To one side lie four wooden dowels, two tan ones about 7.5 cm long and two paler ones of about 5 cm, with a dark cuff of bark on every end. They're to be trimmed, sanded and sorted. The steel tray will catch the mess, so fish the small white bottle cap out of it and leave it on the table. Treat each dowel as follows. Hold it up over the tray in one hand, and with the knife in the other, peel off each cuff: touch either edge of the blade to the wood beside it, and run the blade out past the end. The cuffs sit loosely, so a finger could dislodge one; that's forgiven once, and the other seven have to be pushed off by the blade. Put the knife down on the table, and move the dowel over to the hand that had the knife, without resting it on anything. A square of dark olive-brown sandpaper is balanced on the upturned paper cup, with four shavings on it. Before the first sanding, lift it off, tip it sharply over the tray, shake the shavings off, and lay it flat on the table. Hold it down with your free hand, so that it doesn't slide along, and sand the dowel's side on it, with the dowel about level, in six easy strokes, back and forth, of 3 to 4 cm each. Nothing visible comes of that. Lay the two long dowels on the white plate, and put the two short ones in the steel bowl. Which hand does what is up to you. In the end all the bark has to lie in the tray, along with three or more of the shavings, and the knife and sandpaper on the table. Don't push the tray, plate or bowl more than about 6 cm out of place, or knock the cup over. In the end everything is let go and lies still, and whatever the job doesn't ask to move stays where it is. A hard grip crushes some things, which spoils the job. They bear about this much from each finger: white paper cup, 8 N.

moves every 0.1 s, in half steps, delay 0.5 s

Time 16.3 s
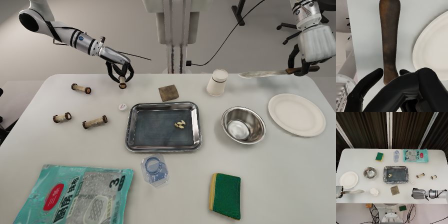C558 R447606354489599494597512521019e420506377 L607594352475597496505497400023e614494393

R548472448495532486490e500486498 L367498435488528498490
R546472448500532488490 L369498435490526498490
R546472450504530488490 L367498435490528498490
R546470450504530488490 L367502435490528498490
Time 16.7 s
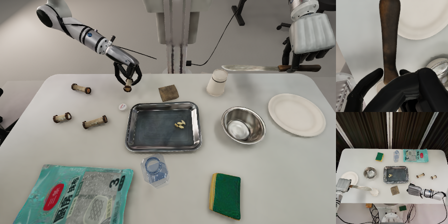C558 R456601345494599488600506498019e421501375 L587583340478597492484489402023e609489386

R544472452506530490490 L367506435490528498490
R544474454510530490490 L369518439490528498490
R544474452512528490490 L371528439488530498490
R540476458512526492490 L380536447490528498490
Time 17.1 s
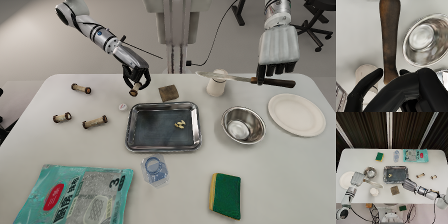C558 R466596335500599487597497476019e422499374 L561583327478597490465482408023e598496376

R537476462510524492490 L388538453492526498490
R531488471510522494490 L404536460494522498490
R527500475510522494490 L417530465494520498490
R517514487508518496490 L435522475494514498490
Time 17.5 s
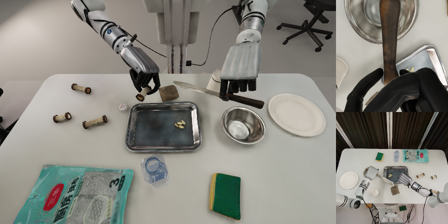C558 R475591326506600492589492455019e427495372 L536586314477596487448476418023e584501369

R508520496504514496490 L447516480494512498490
R502514500502508498490 L470508491496508500490
R502504500 L488500496
hold
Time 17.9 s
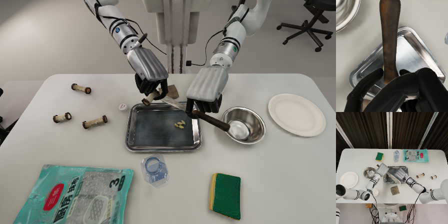C558 R482587318510599498579491440019e433492370 L516594304476596486435473429023e571509367

L498496498
hold
L498496498
L498496498
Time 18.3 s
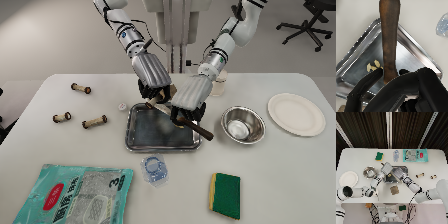C558 R483590317513599501574491433019e436494369 L508597301476596485430472434023e565514367

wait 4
R508510500 L504498496502500498490
R518520499 L508496496
R524526503500500502490 L510490494502500498490
R524526505 L510484496504500498490
R516518503500502500490 L508482496
R508508502 L506484496
L498492492
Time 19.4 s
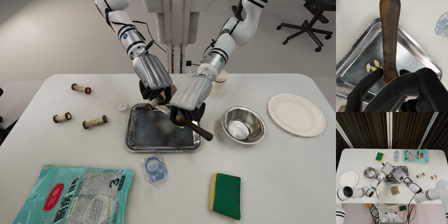C558 R485591317512599500574491433019e437496369 L508596300476596485430472434023e565513367

L489494486
L483492483
L479494483
L477492481
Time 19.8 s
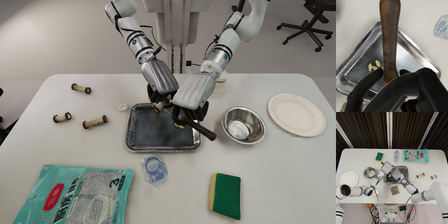C558 R488595317512599500573491433019e441500369 L509593300477596486429474434023e566509366

L475490479
R496502496492502506490 L481506485508498494490
R490500490485504515490 L488522492514496487490
R485500483477508521490 L488518494523494481490
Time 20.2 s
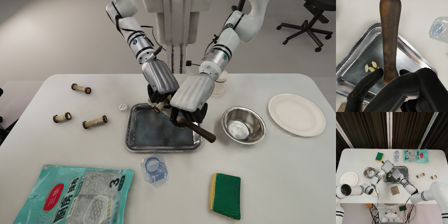C558 R489595317512599499573491432019e441500369 L507592297478597486429474434023e565508366

R483498477471510525490 L484506491529492477490
R483500481471510525490 L481486485527492477490
R483500483473510523490 L483480487525492479490
R490500490483506515490 L488482494516496487490
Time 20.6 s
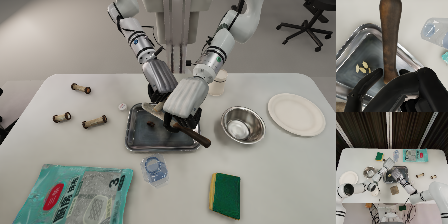C558 R488596317508600496573491432019e443502369 L504592293481597488429478433023e560507365

R496500498492502506490 L490482498508498496490
R498498496 L504494508
R496500496 L508496512
R496500498 L515500517
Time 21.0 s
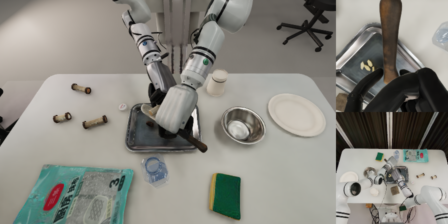C558 R484596313489597476570491430019e450509371 L502593291498600506432503427023e550498364

R496498498 L519500519
R496498498 L523500521
R496498498 L523500523
R498488498519494481490 L521498517
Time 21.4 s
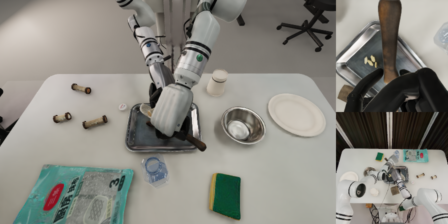C558 R484596312484594471570490429019e453513372 L501591291502599511433510426023e544493365

R496478498539488462490e413410476 L519498513
R486468489537488466490e407412486 L514498511
R488476494531488473490 L512500510
R494488500517492485490 L508500506
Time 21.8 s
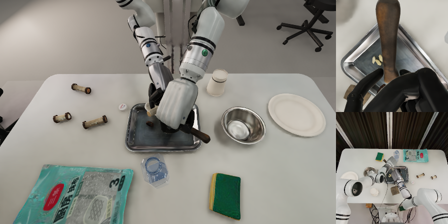C558 R483596312484594471570490429019e452511372 L504591296502599512433510427023e547490364

R492496498 L504500502
hold
hold
hold
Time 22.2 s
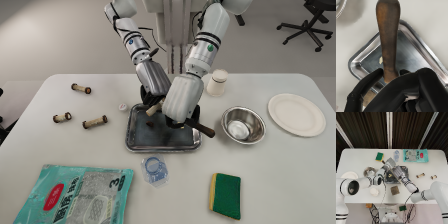C558 R483592312508600494572490431019e440499369 L507590299502599512433510427023e549488364

R500488504506504488490 L522494509500496502490
R498476506513506473490 L541488520500492504490
R494470504515506469490 L573476533500486506490
R494472506513506469490 L592466540500480508490
